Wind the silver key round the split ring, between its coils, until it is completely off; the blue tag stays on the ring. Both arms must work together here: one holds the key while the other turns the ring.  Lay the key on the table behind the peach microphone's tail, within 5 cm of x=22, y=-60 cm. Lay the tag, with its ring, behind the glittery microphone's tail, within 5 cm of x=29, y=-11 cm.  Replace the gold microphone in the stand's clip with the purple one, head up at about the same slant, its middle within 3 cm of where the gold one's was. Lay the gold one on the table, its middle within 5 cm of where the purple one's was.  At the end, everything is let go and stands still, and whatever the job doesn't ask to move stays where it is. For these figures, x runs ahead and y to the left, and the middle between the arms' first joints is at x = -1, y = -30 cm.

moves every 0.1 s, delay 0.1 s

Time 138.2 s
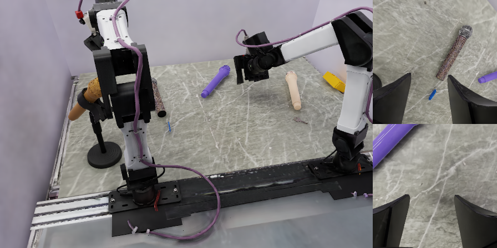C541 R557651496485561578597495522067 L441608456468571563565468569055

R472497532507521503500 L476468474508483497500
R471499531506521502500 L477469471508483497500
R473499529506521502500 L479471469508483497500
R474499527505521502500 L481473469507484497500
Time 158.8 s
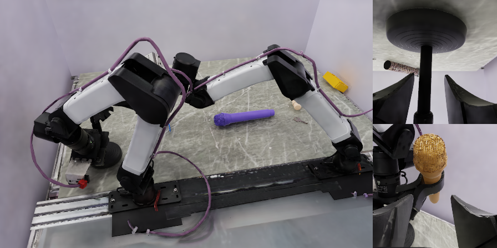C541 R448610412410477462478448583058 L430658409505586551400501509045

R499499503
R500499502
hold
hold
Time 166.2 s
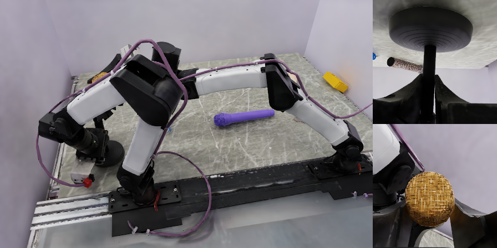C541 R438601403412482456472445579048 L433658411508584553401503510017

R501484500502502506490 L495503496497499502490
R501484500502502506490 L495503496497499502490
R501484500502502506490 L495503496497499502490
R501484500502502506490 L495503496497499502490
R501485501502502506490 L495503496496499502490
R502485501502501506490 L495503496496499502490
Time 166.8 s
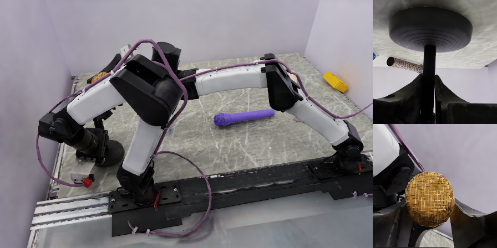C541 R437601403412482457473445579048 L433658411508584554401503510017

R502486501502501506490 L495503496496499502490
R502486501502501506490 L495503495496499502490
R502486501502501505490 L495503495496499502490
R502487501501500505490 L495504495496499502490
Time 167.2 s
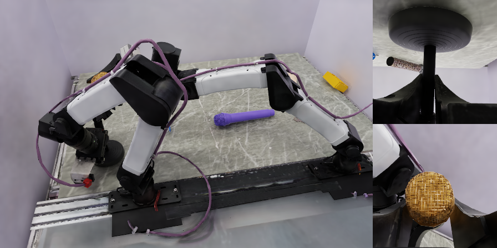C541 R437600402412481457474444579048 L433658411508584554401503510017

R501493504501501504490 L496504495496499502490
R500500508 L496504494496499502490
R499503509 L497504494496499501490
R499503508 L497504494496499501490
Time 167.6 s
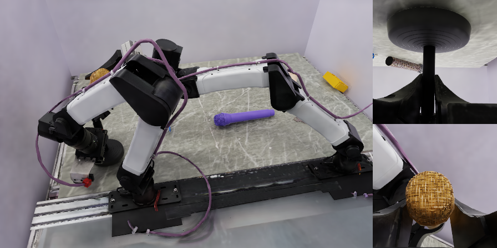C541 R438597400413479456474443578048 L432657412507584554400503509017

R499502508 L498504495496500501490
R499502508 L498504495496500501490
R499502508 L498504495496500501490
R499502507 L498504495496500501490
R499502507 L498504495496500501490
R500500503500501502514 L498504495496500501490
R500499498501501502509 L498504495496500501490
R501504499500501501509 L498504495496500501490
R496529502496500491500 L499502496497499501490
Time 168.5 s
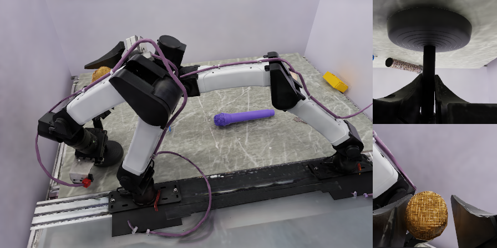C541 R440587400416470455482438576058 L432658411507584554400502510017

R487558508494500483500 L499503496497499501490
R477585511492500475500 L499503496497500501490
R467609512491500468500 L500502496
R461622511491500464500 L500502497
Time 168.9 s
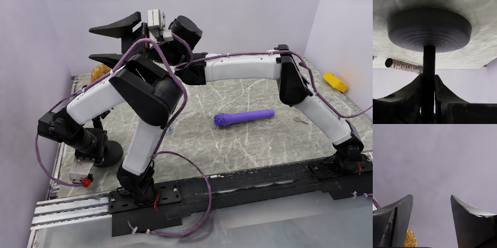C541 R448567398424454454496432574057 L432658411506584553400501510017

R459625510491499462500 L499502497
R459626509491499462500 L499502497
R458626509490499461500 L499502497
R459625509491499462500 L499502497
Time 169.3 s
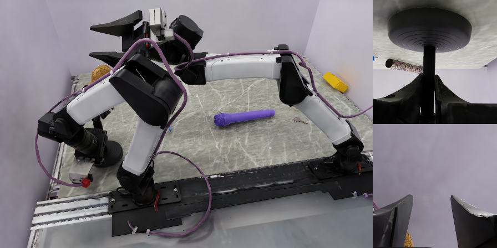C541 R448566399424454454496432574057 L432658411506585553401501510017

R461620508491499463500 L499502497
R465609507492499467500 L499502497
R472590505494500472500 L499502497
R476577504496500475500 L500502498
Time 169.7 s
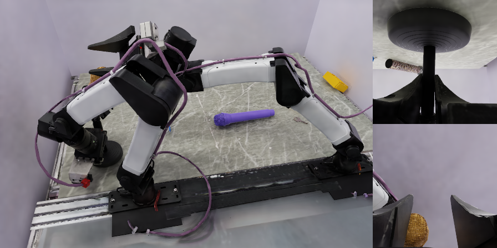C541 R444577400420460455488437576057 L432658411506585553401501510017

R477575504497501476500 L500502498
R479571504497501476500 L500501498
R500500500500500500500 L501501498
R500500500500500500500 L501501498
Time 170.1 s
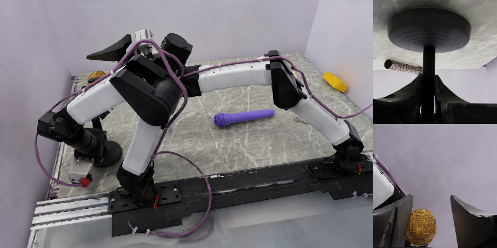C541 R441586400418465455484439578057 L431658411505585553400500509017

R504486500501500504500 L501501498
R508471498501500507500 L501501498
R510465497501499508500 L501501498
R510464496502499508500 L501501498
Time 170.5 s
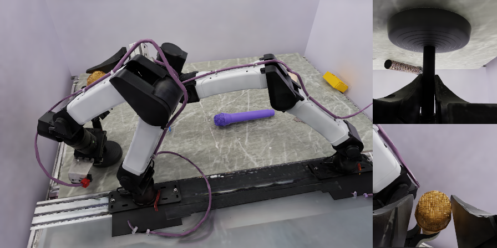C541 R439593401416469456481441578057 L431658411505585552400500509017

R510465496502499507500 L501501498
R510466496501499507500 L501501498
R510467496501499507500 L501501498
R510468496501499506500 L501501498
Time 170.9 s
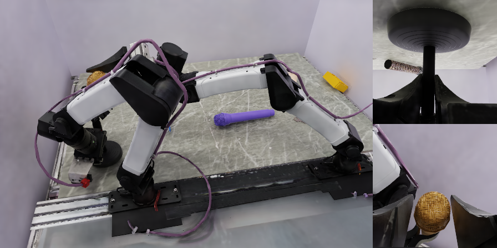C541 R440593401416468456482441578057 L431658411505585552400500509017

R509469496501499506500 L501501498
R509471496501499505500 L501501498
R508472496501499505500 L501501498
R507477497501499504500 L501501498
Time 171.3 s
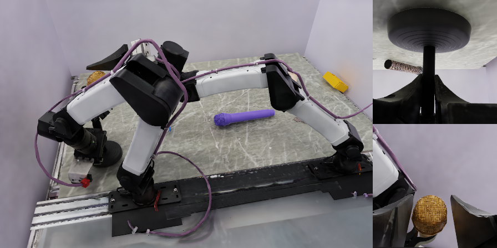C541 R440590401417466456483440578057 L431658411505585552400500509017

R504486497 L501501498
R501495499 L501501498
R500498500 L501501498
L501501498
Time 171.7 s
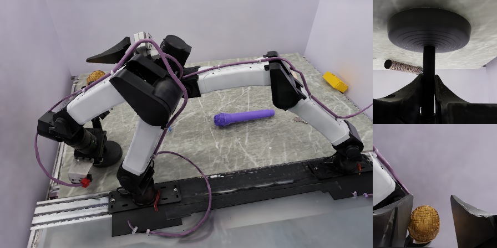C541 R442586400419464455484439577057 L431658411505585552400500509017

L501501498
R499502501 L501501498
R498506501 L501501498
R498508501 L501501498
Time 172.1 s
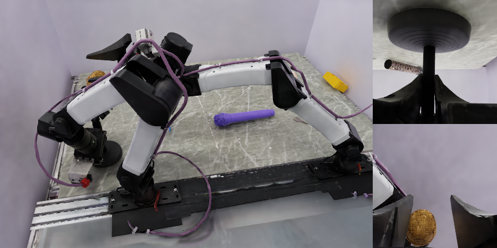C541 R442583400419463454485438577057 L431658411505585552400500509017

R498508501 L501501498
R501510503498502494509 L501501498
R503512506496504490509 L501501498
R506517509493505485507 L501501498
R507518511491506482500 L501501498
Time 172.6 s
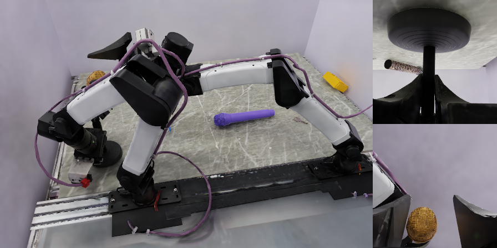C541 R443584400417465456484440578065 L431658411505585552400500509017

R500524511492505485500 L501501498
R491532511494503488500 L501501498
R483541511495502490500 L501501498
R480545511496501491500 L501501498
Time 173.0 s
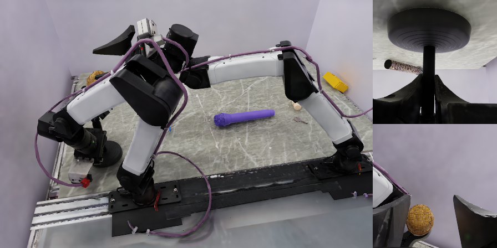C541 R445582402413469461483444581065 L431658411505585552400500509017

R478546511496501492500 L501501498
R478549509497501491500 L501501498
R479548508497500491500 L501501498
R480544507497500492500 L501501498
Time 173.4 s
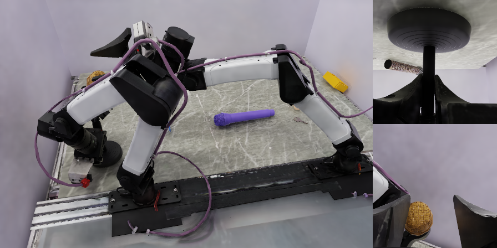C541 R443584403413469462484445582065 L431658411505585552400500509017

R480546507497500491500 L501501498
R480549507497501490500 L501501498
R479553507497501489500 L501501498
R480553507497501489500 L501501498
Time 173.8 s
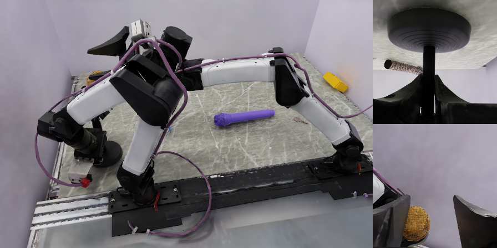C541 R441582404414466461485445582065 L431658411505585552400500509017

R481554507497501488500 L501501498
R482555507497501488500 L501501498
R483556507497501487500 L501501498
R483556507497501488500 L501501498
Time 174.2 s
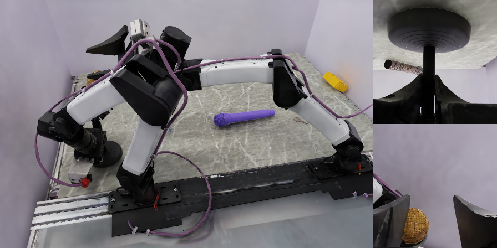C541 R441582404414466461485445582065 L431658411505585552400500509017

R483556507497501488500 L501501498
R483555506497501488500 L501501498
R484554506498501487500 L501501498
R485552506498501487500 L502501498
R488546506499501488500 L502501499
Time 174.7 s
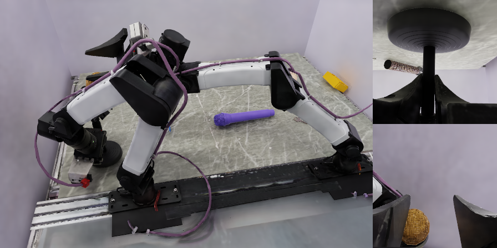C541 R439585404415465461485446583065 L431658411505585552400500509017

R491535505499501490500 L502501499
R495522505500501493500 L502501499
R500502503 L502501499
R509460497503499511500 L502501499
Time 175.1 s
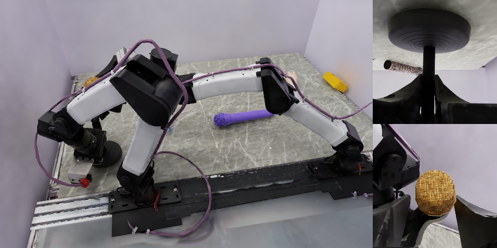C541 R435607406408483464475453585065 L431658411505585552400500509017

R510449493503499513500 L502501499
R510449493503499513500 L502501499
R510450493503499513500 L502501499
R510451494502499512500 L502501499
R510453494502499512500 L502501499
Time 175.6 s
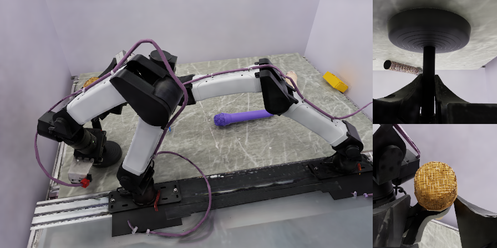C541 R435608407408483464476452584065 L431658411505585552400500509017

R509457494501499511500 L502501499
R507469496501499509500 L502501499
R503487498500499504500 L502501499
R501494500 L502501499
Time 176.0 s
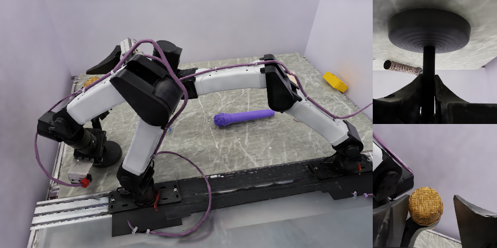C541 R436598406410477463479449584066 L431658411505585552400500509017

R501495499 L502501499
R501495499 L502501499
R500495499 L502501499
R500497500 L502501499
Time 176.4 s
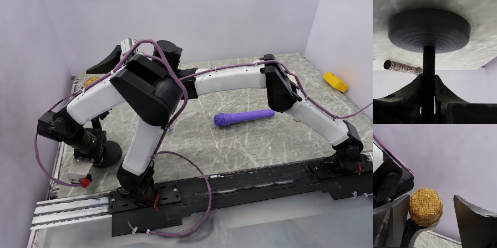C541 R437597406410475463480449583066 L431658411505585552400500509017

L502501499
R499503501 L502501499
R499503501 L502501499
R499503501 L502501499
R499503500 L502501499
R499503501 L502501499
R499502501 L502501499
R499503501 L502501499
R499502500 L502501499
R505490495499500499510 L502501499
R512479490499500500510 L502501499
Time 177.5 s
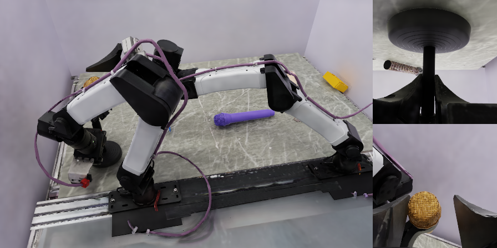C541 R437596406411474463480448583067 L431658411505585552400500509017

R512479491499500500508 L502501499
R510486491 L502501499
R501502494 L502501499
R492523496499499496500 L502501499
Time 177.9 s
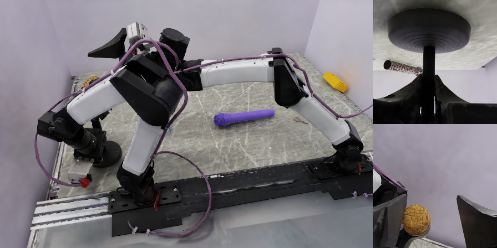C541 R441585406412470464484448584076 L431658411505585552400500509017

R487535497499498494500 L502501499
R486537498499498494500 L502501499
R484540498499498494500 L502501499
R482547499499498493500 L502501499
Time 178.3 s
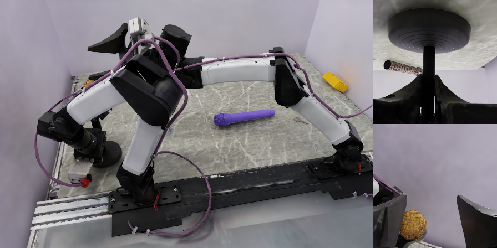C541 R441583406412468465486447584076 L431658411505585552400500509017

R481550500499498492500 L502501499
R482549500499498492500 L502501499
R484546500499498492500 L502501499
R487542500500498492500 L502501499
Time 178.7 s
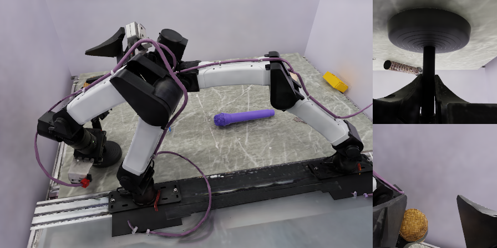C541 R438586406412468465485447584076 L431658411505585552400500509017

R488540499500498492500 L502501499
R489540499500498492500 L502501499
R489541498500498492500 L502501499
R489541499500498492500 L502501499
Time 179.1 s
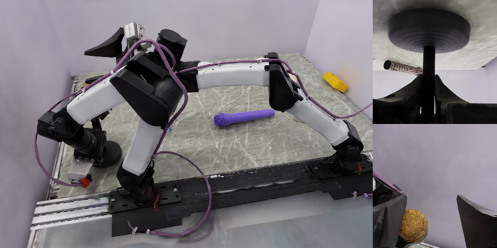C541 R438586406412468465485447584076 L431658411505585552400500509017

R490539498500498493500 L502501499
R493529498500498494500 L502501499
R493528499500499494500 L502501499
R493526501500500494500 L502501499
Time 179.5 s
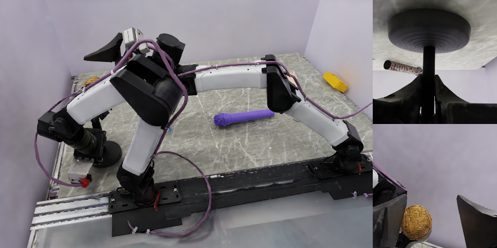C541 R437589405413469463483448583076 L431658411505585552400500509017

R494525502500501494500 L502501499
R494522502499501494500 L502501499
R500502502 L502501499
R505477501501501506500 L502501499
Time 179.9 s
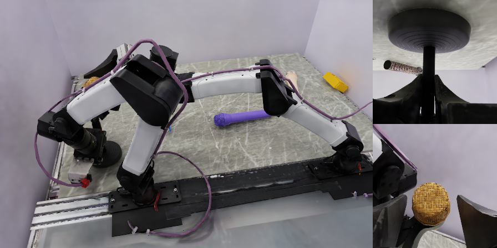C541 R434603405410479462476452584076 L431658411505585552400500509017

R507466501502501509500 L502501499
R507466500502501509500 L502501499
R507468500501501508500 L502501499
R507470499501501507500 L502501499
